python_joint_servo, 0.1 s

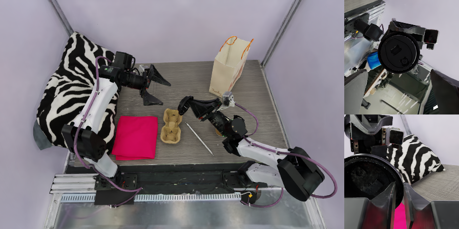R joints 37 65 21 68 -6 28, 262 -58 302, 65 64 41, 76 -52 -40, 10. L joints -16 95 100 -62 59 -57, 285 58 337, 2 -90 -43, 37 -39 84, 87. Camera -170 9 952, 50 2 -87, -1 -100 -3
right.servo_j([0.652, 1.129, 0.362, 1.192, -0.111, 0.494])
right.gripper.move(0.010)
left.servo_j([-0.273, 1.664, 1.740, -1.081, 1.038, -0.998])
left.gripper.move(0.087)

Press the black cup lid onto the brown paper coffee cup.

right.servo_j([0.678, 1.155, 0.352, 1.299, -0.101, 0.511])
right.gripper.move(0.000)
left.servo_j([-0.273, 1.664, 1.740, -1.083, 1.038, -0.998])
